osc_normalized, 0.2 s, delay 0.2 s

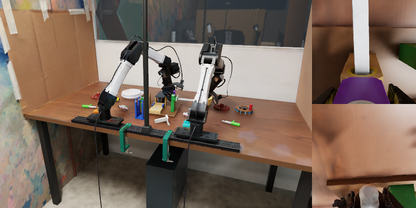R 386 -192 72, -5 56 -83, -100 -6 2, 20. L 370 -15 70, 1 -24 -97, -100 -6 1, 46. Camera -982 -405 575, 88 32 -36, 34 -94 0

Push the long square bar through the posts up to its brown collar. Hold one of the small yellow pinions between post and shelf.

[0.005, 0.017, 0.002, -0.015, 0.095, 0.005, 1.00, 0.000, 0.000, 0.000, 0.000, 0.000, -0.005, 1.00]
